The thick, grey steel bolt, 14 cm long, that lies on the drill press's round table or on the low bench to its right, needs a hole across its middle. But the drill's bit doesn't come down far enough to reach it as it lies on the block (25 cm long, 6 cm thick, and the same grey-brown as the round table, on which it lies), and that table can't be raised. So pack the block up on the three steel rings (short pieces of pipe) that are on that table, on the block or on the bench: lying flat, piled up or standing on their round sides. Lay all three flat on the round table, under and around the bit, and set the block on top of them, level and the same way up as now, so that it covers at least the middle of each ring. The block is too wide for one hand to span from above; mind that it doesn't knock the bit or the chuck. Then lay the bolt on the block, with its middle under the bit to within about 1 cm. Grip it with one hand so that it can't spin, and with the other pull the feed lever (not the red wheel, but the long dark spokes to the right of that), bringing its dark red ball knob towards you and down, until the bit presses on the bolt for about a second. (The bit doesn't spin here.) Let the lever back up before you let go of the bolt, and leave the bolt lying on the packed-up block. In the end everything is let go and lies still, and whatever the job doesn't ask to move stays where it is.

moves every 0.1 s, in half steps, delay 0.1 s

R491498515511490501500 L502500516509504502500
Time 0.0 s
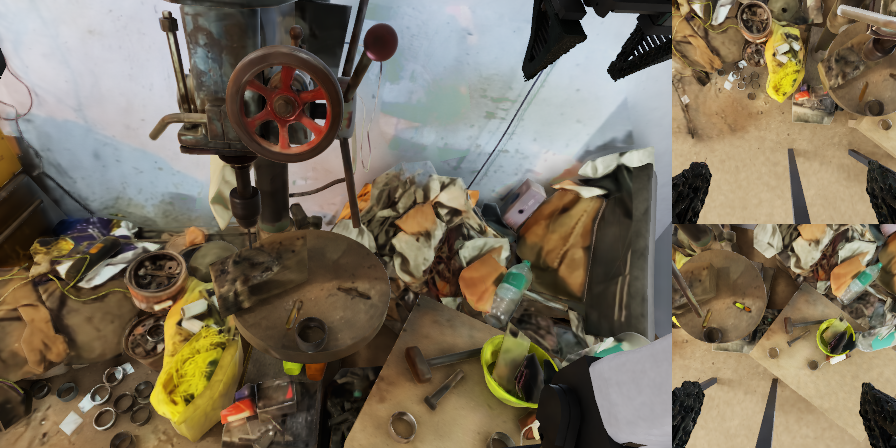C540 R562526343496589546599499510094 L419529328495590543599500511094

R482496527522480505500 L504498532520508505500
R464524536531462509500 L510526547527516508500
R450542537540446513500 L518546555532522511500
R439578538541434516500 L532574560534528512500
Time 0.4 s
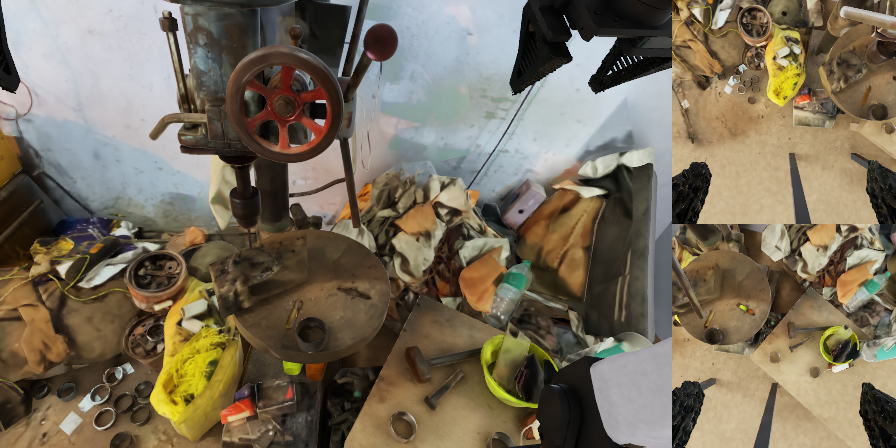C540 R559535345488587548598501522094 L419537331495589546600501508094

R435598543542426518500 L536586569536532512500
R433610544542424520500 L539604575535534510500
R434606541547422521500 L538610579535534508500
R436600541549424521500 L543604580537536507500
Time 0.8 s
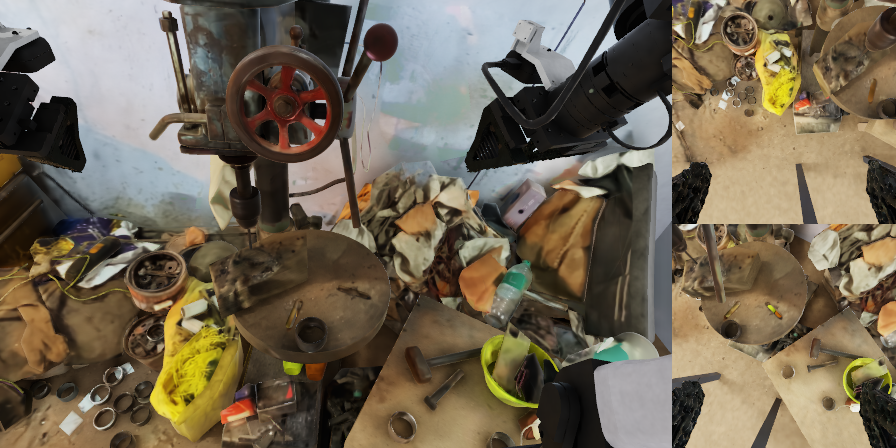C540 R551560347464581547586509551094 L425561336500587550600503494094

R438604540547426523500 L545594580543536508500
R440610542545426524500 L550588582547536507500
R443608543543426524500 L551590580549536506500
R446610538541428525500 L555584579553536505500
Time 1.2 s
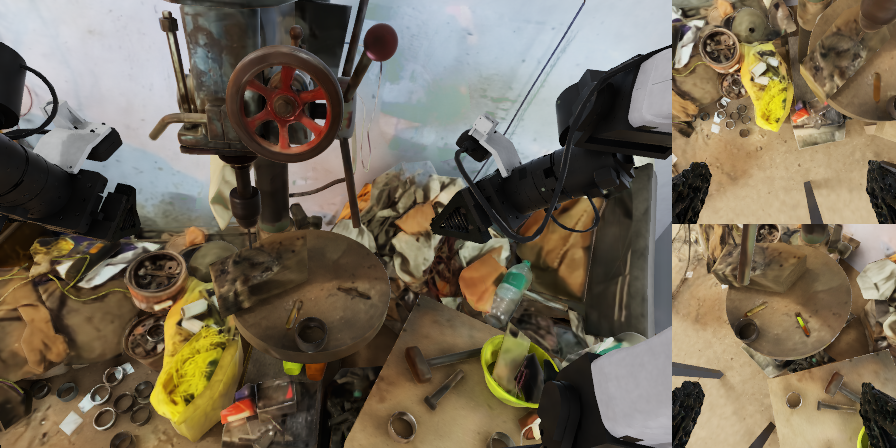C540 R544584349441572537563512577094 L432585340507582557597506479094

R445618528538430528500 L555576579557536504500
R438624507529432532500 L558566584561536503500
R431624497519434534500 L560556590565536502500
R418608510521436536500 L560566582562536501500
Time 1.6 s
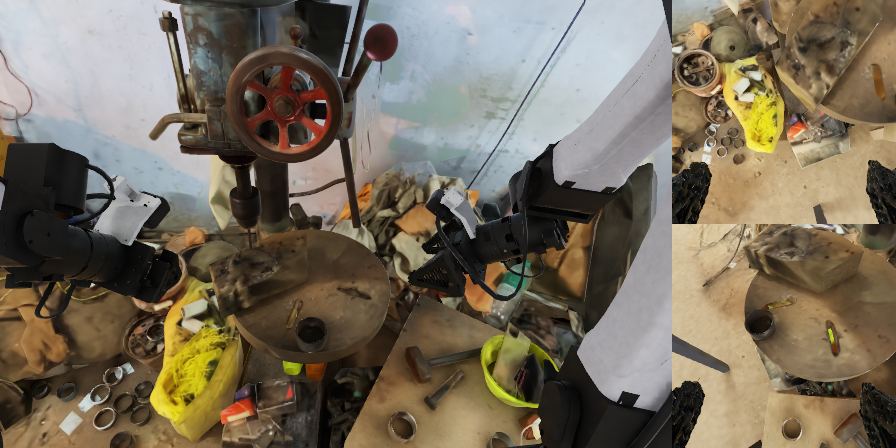C540 R538610350424563518535516592094 L440608344516576563593510465094

R408598521523436535500 L559576572556536502500
R392588521523440533500 L546592567548532502500
R384582513518442532500 L536600569540528504500
R383582511517446529500 L516576589536520505500
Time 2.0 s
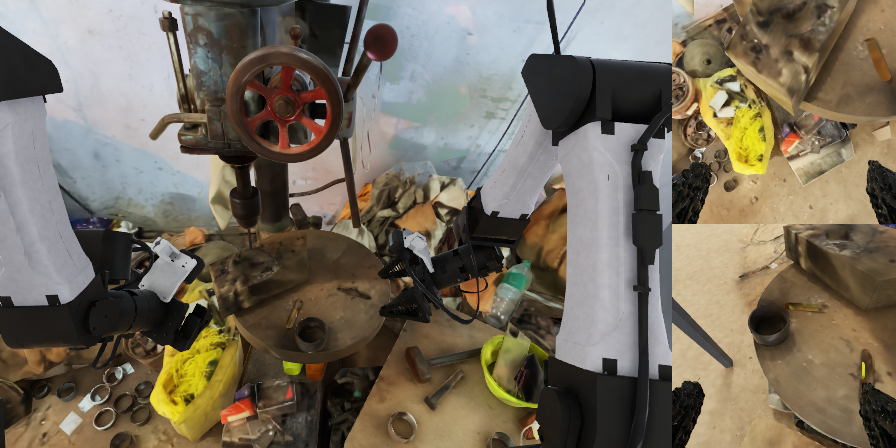C540 R524631355416555497501506600094 L446635346524573564588511454094

R392588513517452525500 L504560592531514507500
R424586503505470519500 L504522573524510504500
R454580489494484516500 L506506548516508500500
R480546478485494514500 L507496521510506500500
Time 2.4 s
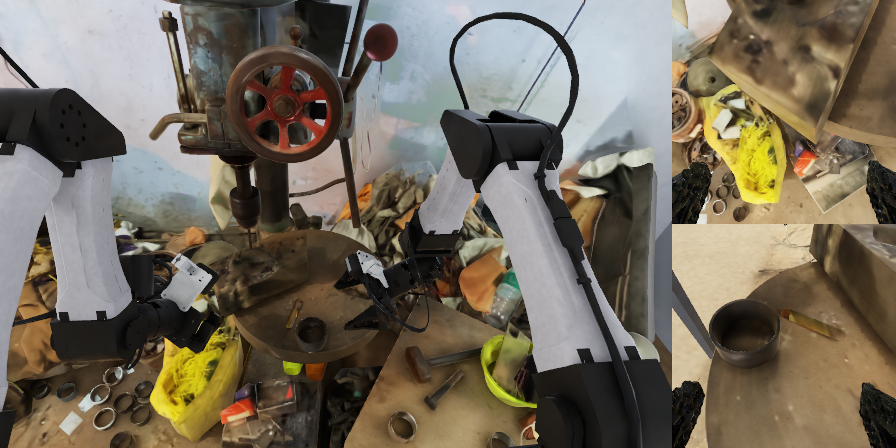C540 R510649360416552484479495598094 L446644357524567570586519452094

R488520478483498513500 L507496513508506498500
R491494480484500512500 L508498506506506499500
R491486482484502512500 L508498506506506499500
R492486477482502511500 L508496506506506499500
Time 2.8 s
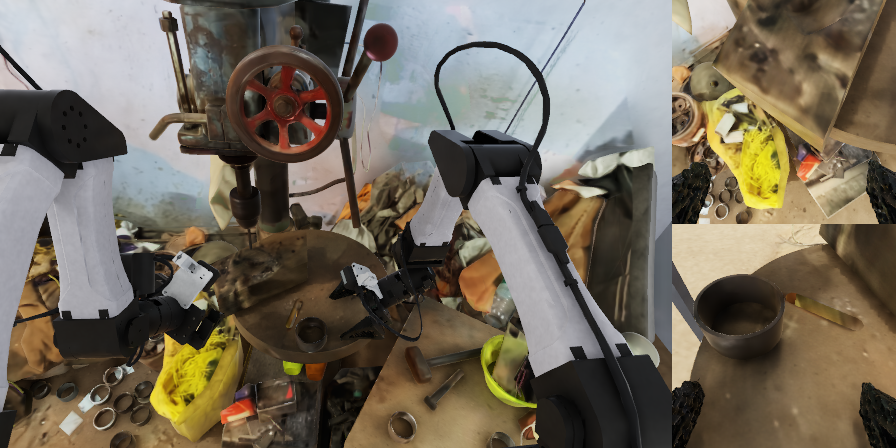C540 R510653360416552483477495597094 L446643358524566571586520452094

R492486477484502510500 L508496506506506499500
R492486477484502510500 L507496504503504497500
R492486477482502511500 L507496504
R493488479484502510500 L505498503
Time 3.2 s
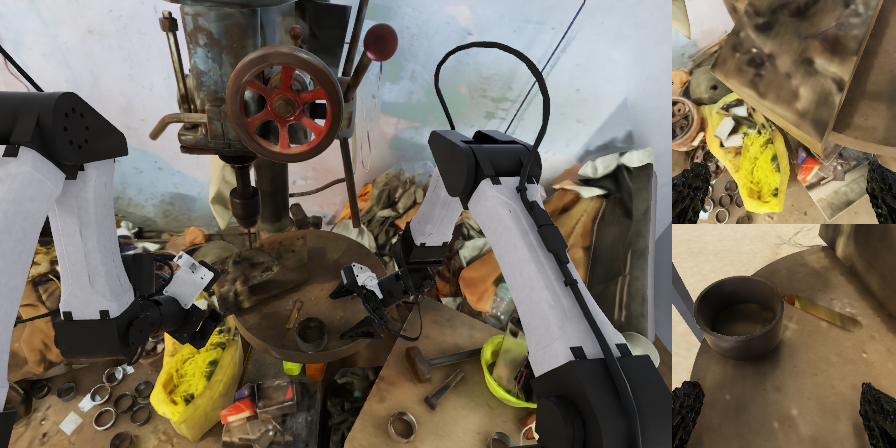C540 R509652359415550483478495597094 L447643358526565571585520451094

R495492481485502508500
R497498486491502504500
R500500492494500501500
hold
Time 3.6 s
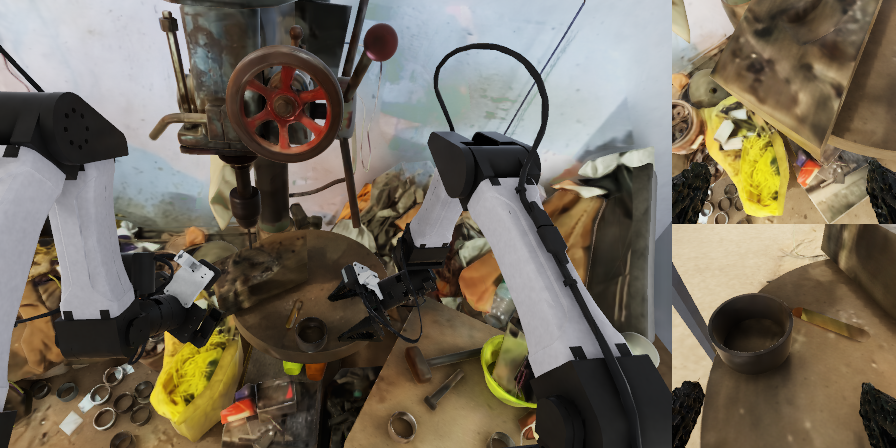C540 R509651357413546481479500598094 L447643359527564572585520451094

hold
hold
R499502504
R499502504
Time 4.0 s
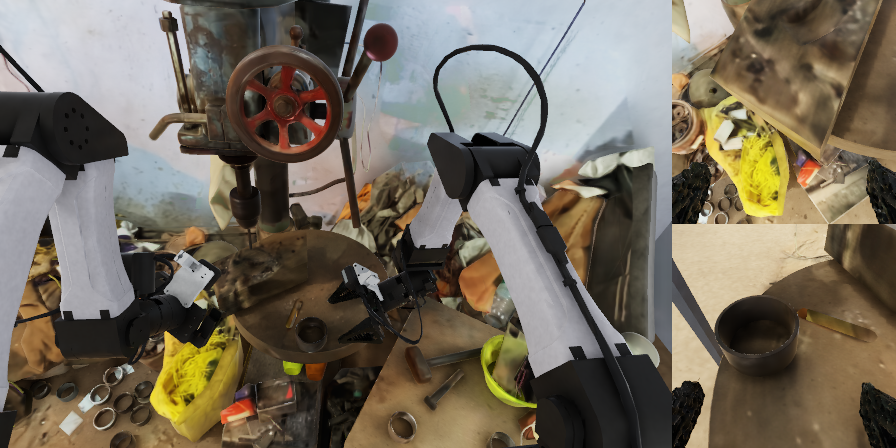C540 R509651357413546480479502598094 L447643359527564572585520451094

R501502504
R501502504
hold
hold
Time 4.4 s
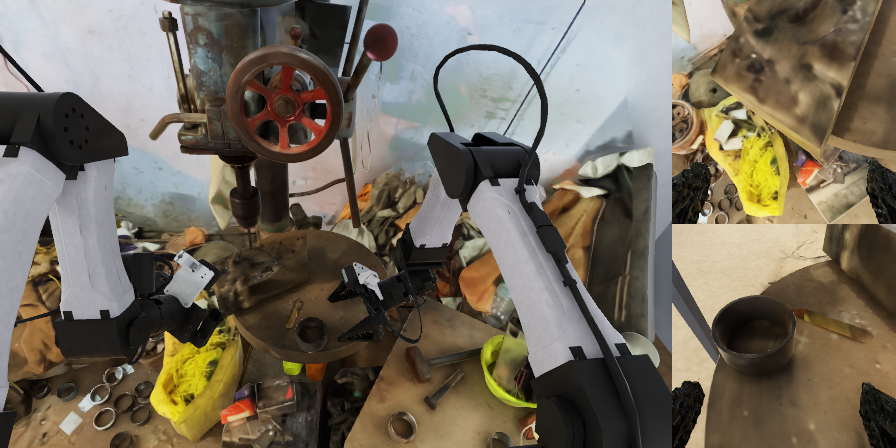C540 R509651357413546480479501598094 L447643359527564572585520451094

hold
R496504499 L503494514510500498500
R489506497502496500500 L509486529517500494500
R475508490502492500500 L518498539522500490500
R462508481502486500500 L526506545523500486500
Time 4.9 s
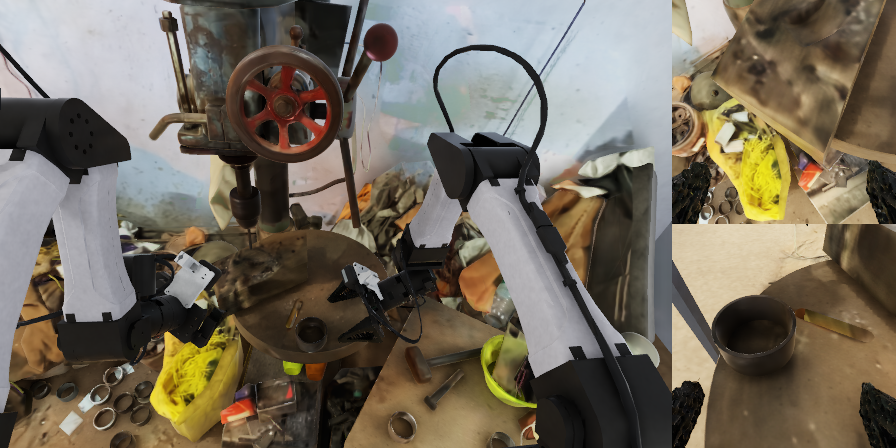C540 R508651357413546480478501598094 L447644361527561574585521452094

R447506470502482500500 L529520542519500487500
R444502465502480500500 L530526536515500486500
R453500469502484500500 L522512530514500490500
R463502474502486500500 L514500521513500495500
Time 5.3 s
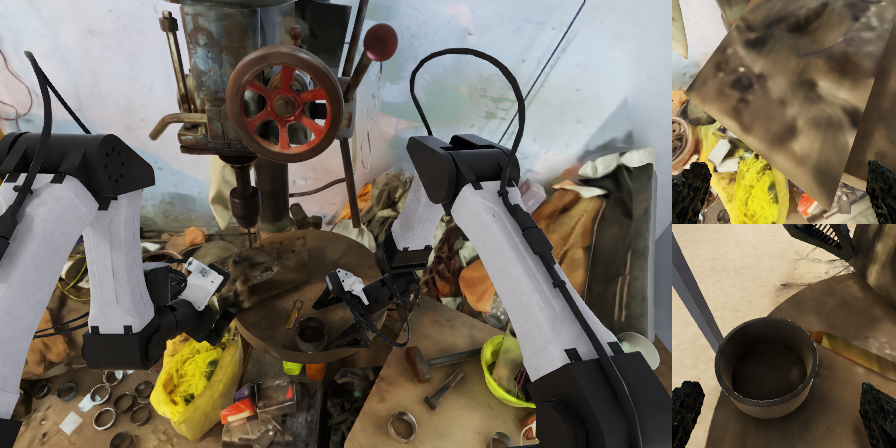C540 R500652351416546471468501595094 L451650366530555578586520453094

R478502485502492500500 L507490513512500497500
R485502491 L505486511510500498500
R493502496 L504488507506500499500
R495502497 L504490507
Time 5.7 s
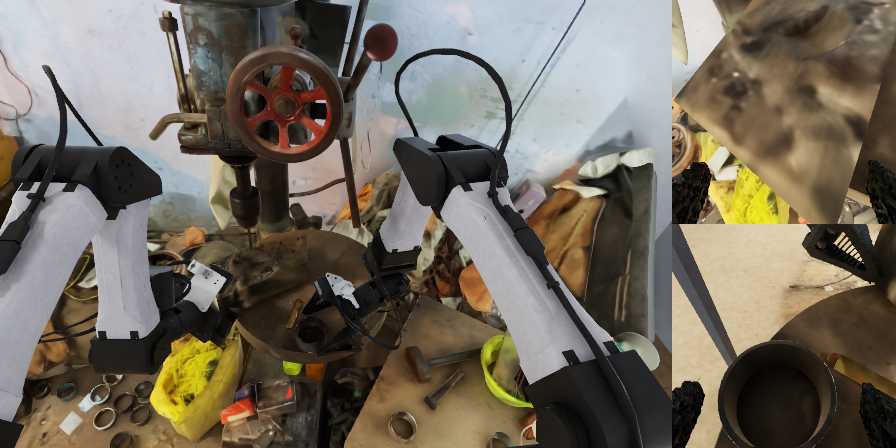C540 R497652350417546469465501594094 L451650367531552580586520454094

R496500499 L505490505
R496502499 L503492505
R495502497 L501492506
R496500499 L501494504
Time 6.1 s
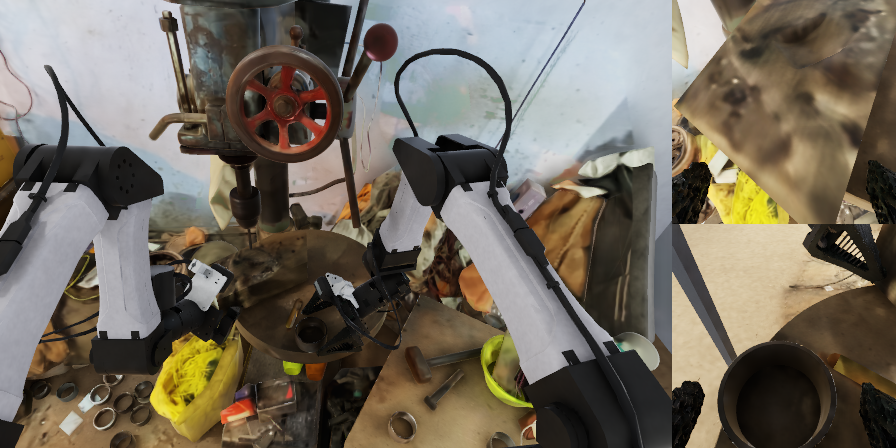C540 R497652350417546469465500594094 L452650368531551580586521454094

R497500497 L499496502
L499496502
L499496502
L500498502
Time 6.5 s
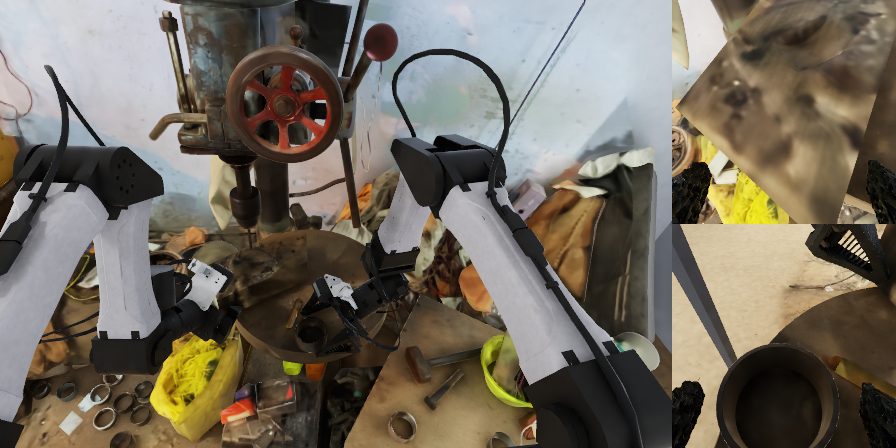C540 R497652349417546468464500593094 L452649368531551580586520454094

hold
hold
hold
R499498504
R499498504
R499498504
R499498504
R499498504
R499498504
R499498504
R499498504
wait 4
R499498502500500500460
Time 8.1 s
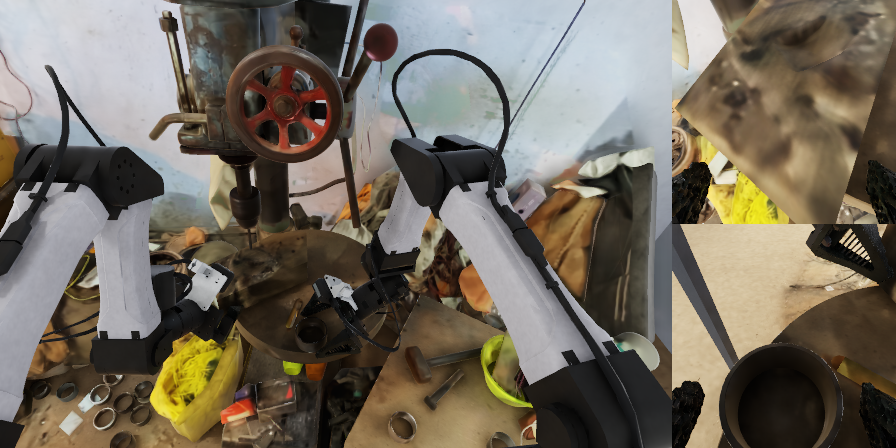C540 R497652349417546468465500594094 L452649368531551580586520454094

R500498502500500500460
R500498502500500500468
R500498500500500500483
R500498500500500500483
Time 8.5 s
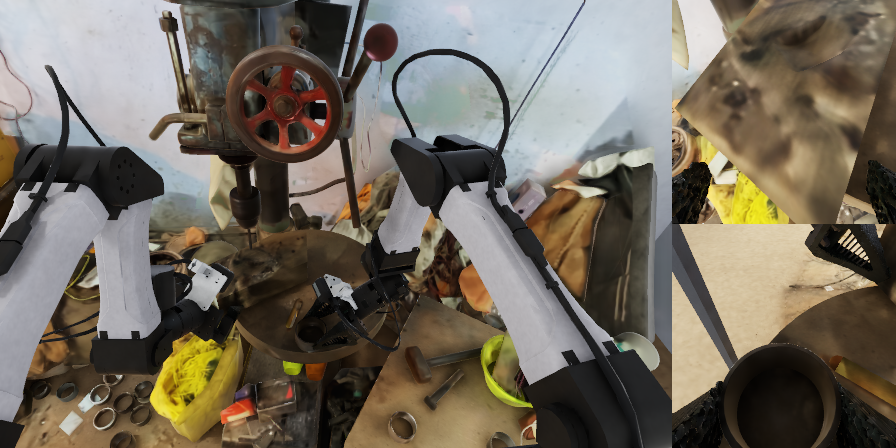C540 R497652349417546469465500594061 L452649368531551580586520454094

R500498500500500500483
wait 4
R505482503502498500490 L498502507498498499500
R510464508 L499504513496496499500
R528442522508506498490 L503502522498494499500
R544422536513516501490 L509502527500494498500
R578428546515536500490 L527504524500492498500
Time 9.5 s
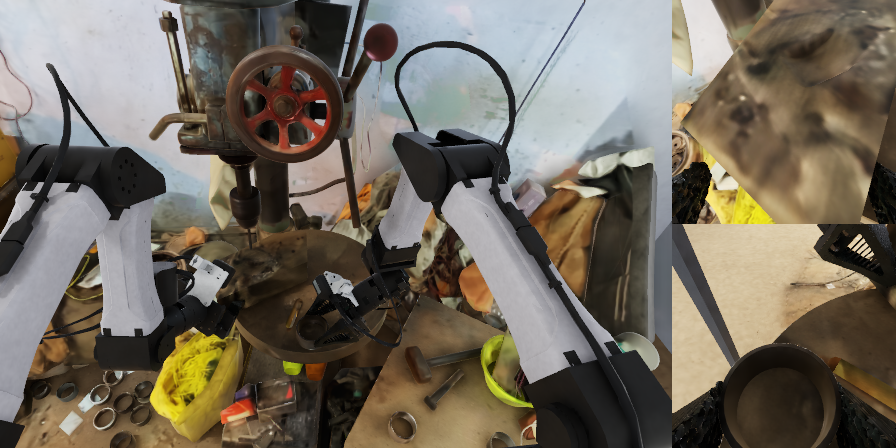C540 R499647350418548470465500594061 L453648371531548582587521455094

R601448559516552500490 L539508523500492498500
R618470551512562499490 L553510524501494496500
R620480544512564497490 L566514523503498495500
R610482534508560498490 L570522517
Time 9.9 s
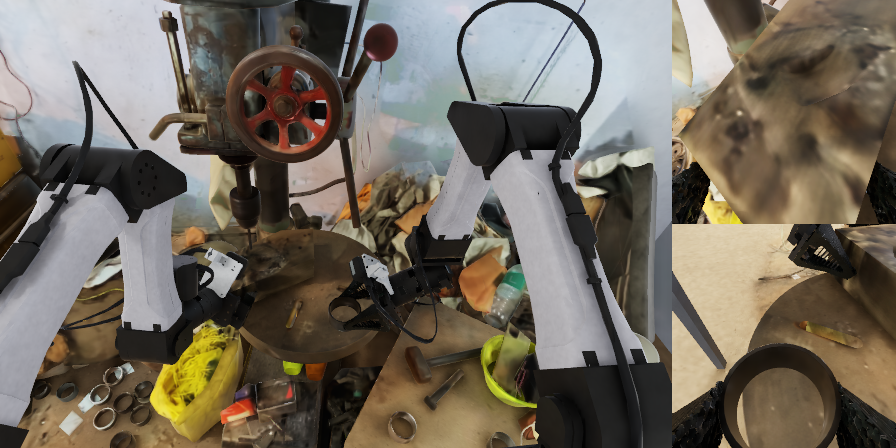C540 R517641353414551495495500600061 L460647377528545585589521459094

R600480529508554498490 L573532511499504496500
R570484524506538500490 L576538506497510497500
R545488514503526503490 L578540505495514497500
R521488511505512503490 L578544505493518498500
